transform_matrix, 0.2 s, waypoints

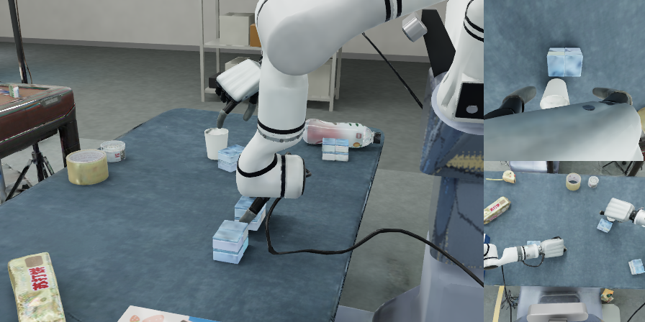R 474 -256 120, 23 -11 -97, 44 90 0, 77, tips -2 82 137, -10 147 144, -16 84 81, -32 81 71, -50 77 73. L 352 21 27, 25 0 -97, 1 -100 0, 63, tips 12 88 128, 29 141 143, 29 87 84, 40 81 67, 53 86 53. Camera 107 864 474, 28 -89 -36, -96 -30 0
right matrix: -0.868 0.440 0.230 0.474 0.425 0.898 -0.111 -0.256 -0.255 0.001 -0.967 0.120; gripper: 0.077; thumb: -0.002 0.082 0.137; index: -0.010 0.147 0.144; middle: -0.016 0.084 0.081; ring: -0.032 0.081 0.071; little: -0.050 0.077 0.073
left matrix: 0.967 0.006 0.255 0.352 0.005 -1.000 0.004 0.021 0.255 -0.002 -0.967 0.027; gripper: 0.063; thumb: 0.012 0.088 0.128; index: 0.029 0.141 0.143; middle: 0.029 0.087 0.084; ring: 0.040 0.081 0.067; little: 0.053 0.086 0.053

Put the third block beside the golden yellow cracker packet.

right matrix: -0.868 0.440 0.230 0.474 0.425 0.898 -0.112 -0.256 -0.256 0.001 -0.967 0.120; gripper: 0.084; thumb: -0.002 0.083 0.137; index: -0.010 0.146 0.144
left matrix: 0.966 0.004 0.260 0.354 0.004 -1.000 -0.002 0.020 0.260 0.003 -0.966 0.064; gripper: 0.050
